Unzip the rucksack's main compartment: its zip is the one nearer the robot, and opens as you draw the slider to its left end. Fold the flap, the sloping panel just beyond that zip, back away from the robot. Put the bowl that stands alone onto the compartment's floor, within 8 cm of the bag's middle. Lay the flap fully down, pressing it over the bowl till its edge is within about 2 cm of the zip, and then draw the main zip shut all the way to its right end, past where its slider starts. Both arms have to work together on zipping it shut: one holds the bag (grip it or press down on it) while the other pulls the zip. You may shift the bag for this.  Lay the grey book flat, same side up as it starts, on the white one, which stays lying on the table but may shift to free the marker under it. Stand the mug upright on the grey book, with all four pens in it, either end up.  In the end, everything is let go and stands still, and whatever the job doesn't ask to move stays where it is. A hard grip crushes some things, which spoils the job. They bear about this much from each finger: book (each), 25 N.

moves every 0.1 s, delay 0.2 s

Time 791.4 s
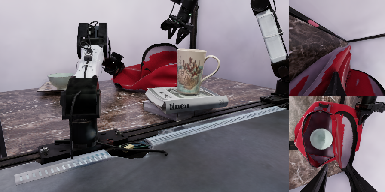C514 R529506544465589528438455564048 L472541569546538580545412516000

R495505498503500496500 L504505501
R496505500503501496500 L504505501
R497505502503501496500 L504505501
R498505502503501497500 L504505501
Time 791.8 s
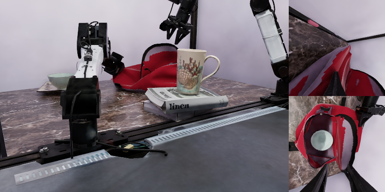C514 R528506542465589528437455563048 L472541569546538580545412516000

R498505502503501497500 L504505501
R498505502502501497500 L504505501
R498504502502501497500 L504505501
R499504501 L504505501
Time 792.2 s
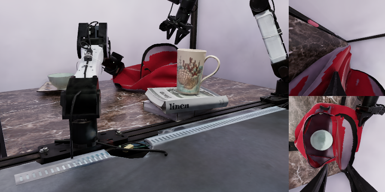C514 R528507543466589530437455563048 L472541569546538580545412516000

R500501501 L504505501
R501498500 L504505501
R501498500 L504505501
L504505501
